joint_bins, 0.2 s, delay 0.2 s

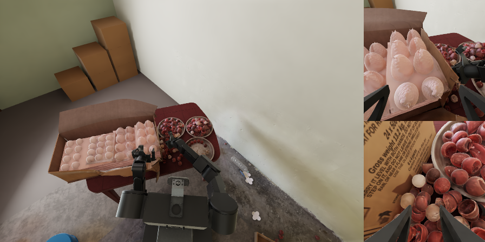R joints -47 1 58 -64 -51 -7 45, 549 132 80, 42 60 -68, 66 -72 -23, 40. L joints 7 -8 7 142 9 3 -80, 364 247 284, 93 2 -36, 3 -100 1, 99. Camera -110 -20 1204, 63 4 -78, 7 -100 1

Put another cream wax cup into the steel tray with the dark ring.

127 123 128 138 128 134 122 103 128 128 128 128 128 128 128 253
